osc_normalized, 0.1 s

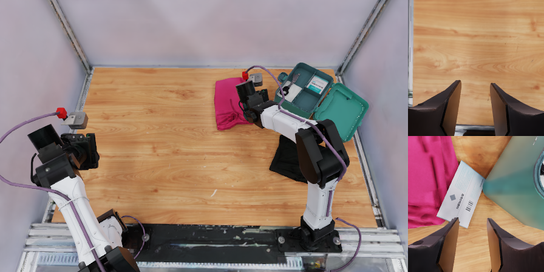R 460 -182 89, 73 -29 -62, -4 -92 38, 34. L 203 380 207, 71 3 -70, 3 -100 -1, 37. Camera -170 18 979, 50 2 -87, 2 -100 -1

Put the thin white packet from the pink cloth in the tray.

[-0.009, 0.004, -0.004, -0.082, 0.011, 0.077, 0.40, 0.000, 0.000, 0.000, 0.000, 0.000, 0.000, 0.14]
